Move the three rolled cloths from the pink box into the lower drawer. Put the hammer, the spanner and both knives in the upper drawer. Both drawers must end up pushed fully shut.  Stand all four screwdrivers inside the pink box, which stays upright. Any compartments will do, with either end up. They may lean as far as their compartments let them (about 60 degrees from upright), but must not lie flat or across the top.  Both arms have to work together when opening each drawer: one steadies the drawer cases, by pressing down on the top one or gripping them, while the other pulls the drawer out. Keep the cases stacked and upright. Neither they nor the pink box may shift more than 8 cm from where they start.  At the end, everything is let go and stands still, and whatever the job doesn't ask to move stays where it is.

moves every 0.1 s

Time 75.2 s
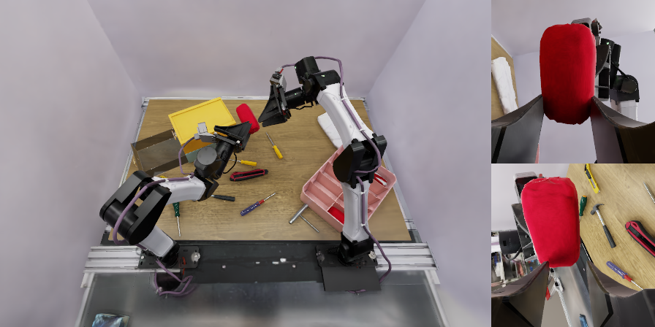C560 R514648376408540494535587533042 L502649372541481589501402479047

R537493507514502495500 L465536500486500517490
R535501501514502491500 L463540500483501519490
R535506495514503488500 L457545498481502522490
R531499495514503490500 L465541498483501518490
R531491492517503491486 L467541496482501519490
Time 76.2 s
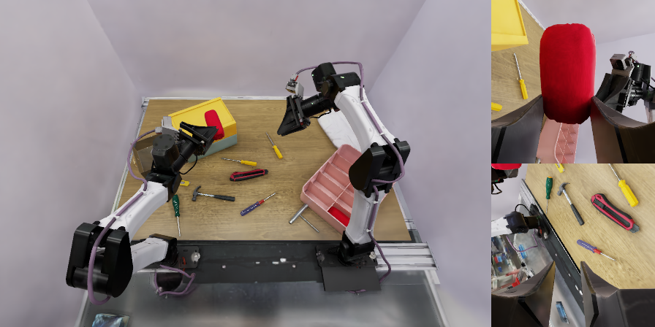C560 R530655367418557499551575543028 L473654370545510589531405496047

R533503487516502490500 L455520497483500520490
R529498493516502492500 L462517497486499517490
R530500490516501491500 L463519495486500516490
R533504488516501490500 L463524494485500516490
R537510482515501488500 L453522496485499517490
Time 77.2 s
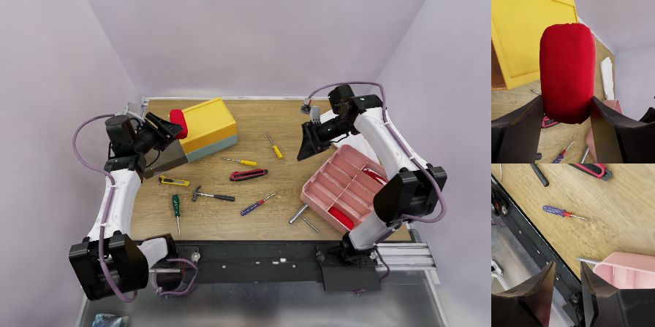C560 R546664348433574504564556553028 L442654371532535588562422508047

R534508484514500488500 L462530500486498513490
R535510483513499487500 L464532500486500513490
R539515477512499486500 L458533502486499514490
R534511483511500488500 L465530502487499512490
R535511483511499488500 L468534501486498512490
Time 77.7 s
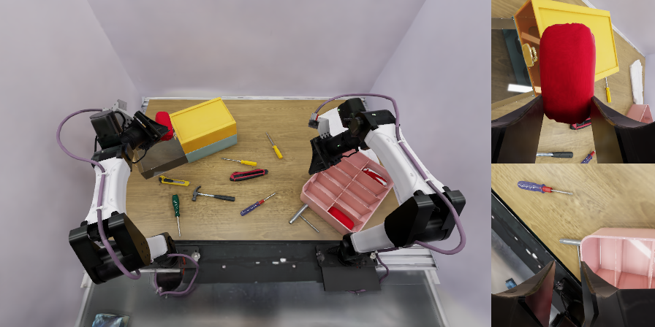C560 R555668339442581508569543558028 L429659373525544586573433513047

R536512480510498487500 L469537502486497512490
R539516474509498485500 L462542505485495514490
R534512479508499488500 L464539503485494512490
R534512479508498487500 L469539502485494511490
R536514478507498486500 L474539501485494511490
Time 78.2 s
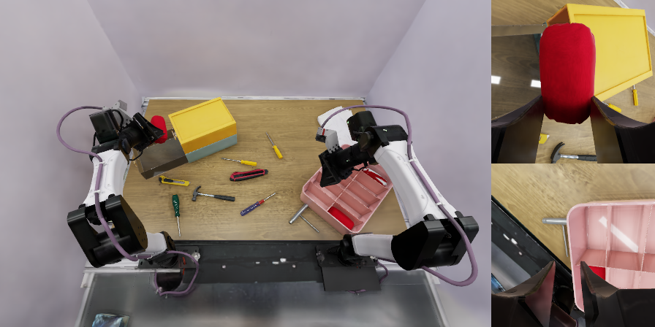C560 R565672329452587510571531563028 L421668376519553583581444517047

R540518472506497484500 L474541502485494511490
R534514478506498487500 L478537501486494509490
R535514479506497486500 L484535501487495508490
R537517479506497484500 L489532502488495508490
R541521473506497482500 L492533503489496509490
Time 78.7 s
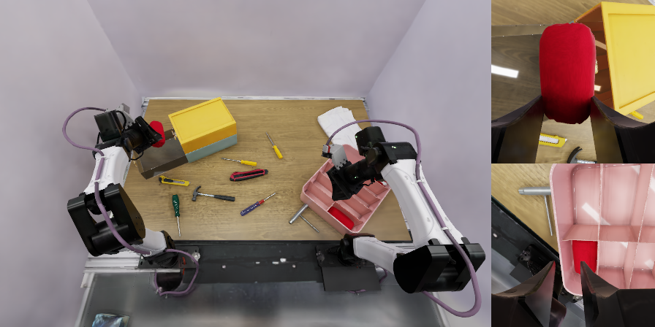C560 R573676321463592511572521567028 L416676377512560579584452524047

R541525471506498481500 L496536506490496508490
R540527472506498480500 L500538508492496506490
R532523481505499483500 L499535505493496505490
R522522489504498486500 L503546503493496503490
R514519496503498489500 L506552502492495501490
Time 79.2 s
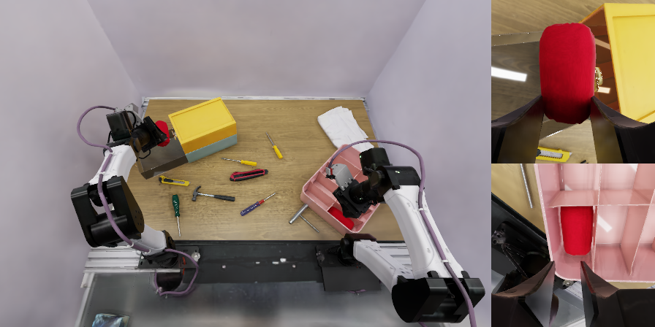C560 R583685309479597512571506570028 L418682382509560579588457522047

R510517499503498492500 L506550500492495500490
R508511503504499494500 L506548499491495500490
R508506506506501496500 L503542498492494500490
R507504507506502496500 L502539497492494500490
R507504506505502497500 L502537495491495499490
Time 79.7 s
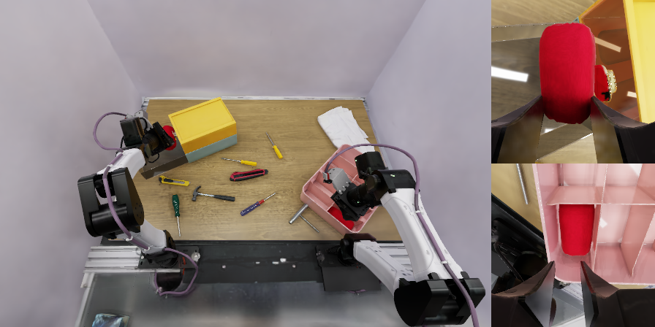C560 R584687308482598512569504572028 L422692384508560579588458523047

R507504505504502497500 L503537492490496499490
R507505505504502497500 L503535490489496499490
R506504504503502497500 L503535489489496499490
R505502504503502498500 L503535488488496499490
R503500503 L502535488488496499490
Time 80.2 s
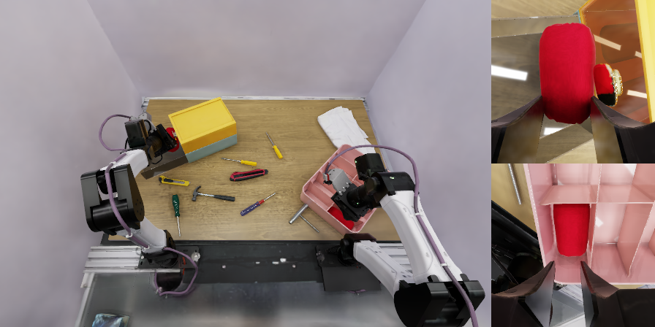C560 R585689308485598514569500572028 L423695385509561579588458522047

R502500502 L502535487488496499490
L502535486488496499490
L501533486488495499490
L501530487489495499490
L500529487489496499514
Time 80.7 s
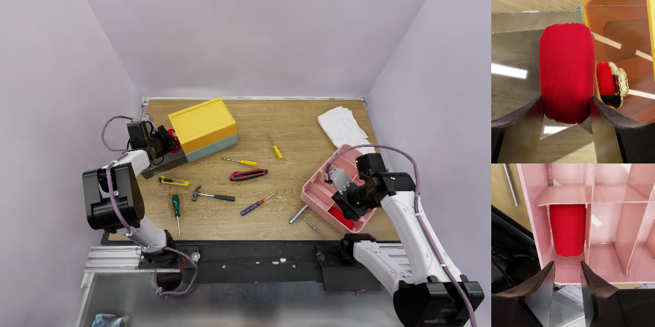C560 R586689309486598516570499571028 L424697384510562578588458523047

L500529487489496499511
L499528487489496500510
L500527487489496499500
L500525487490497499500
L499519488492497499500
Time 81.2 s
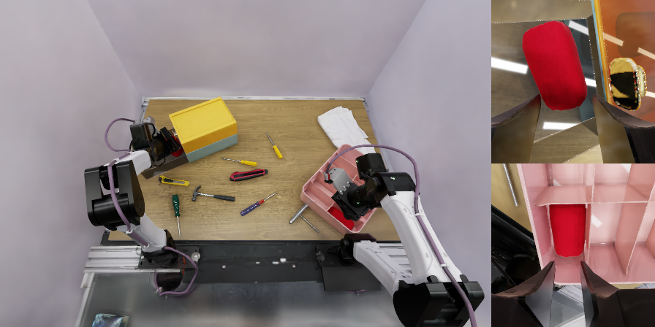C560 R586689309486598516570499571028 L425701383509565575587458526058

L498513490493497500500
L499508493495498500500
L499503497
hold
hold
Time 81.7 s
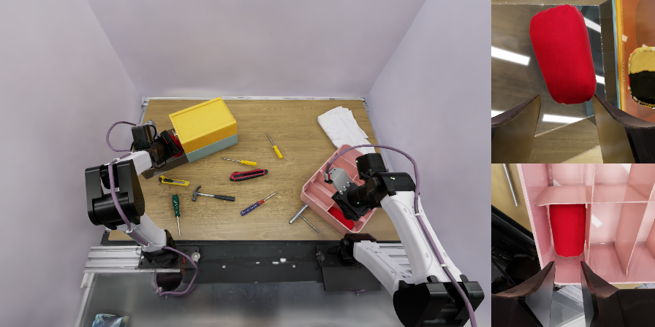C560 R586689309486598516570499571028 L424704381508569572586460530057

hold
L499498502
L499498502
L500498502
L500498502
L500498502
L500498502
L500498502
R498509503502500500500 L498494498500501500500
R497518507504500500500 L497490495498501499500
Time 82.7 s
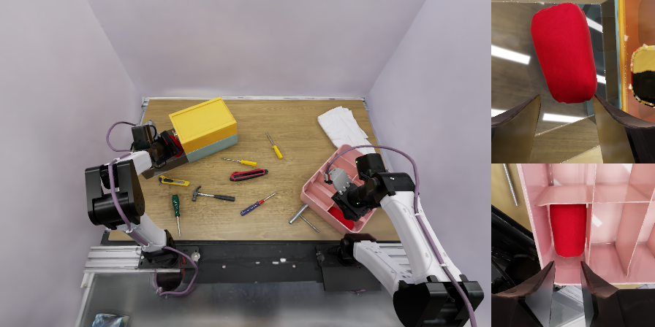C560 R586690308486598515570499571028 L424705380507570571586460531057

R497528507504499500500 L495484492
R497531509504500500500 L494476491498502499500
R497527509504500500500 L489465491
R498522509504500500500 L487457491
R498515510504500500500 L488455492503503500500
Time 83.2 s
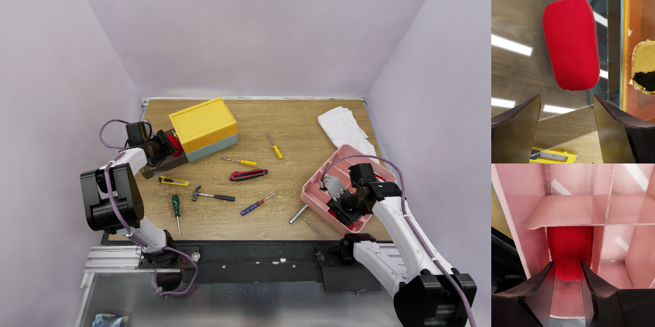C560 R585702308486598515570499571028 L422700377507574567586461534057

R498509509504500500500 L493464495503504500500
R499506506 L495471496503504500500
R499506503502500500500 L496475498504504500500
R499506500 L495474500505503500500
R499505500499500500500 L494471503507502501500
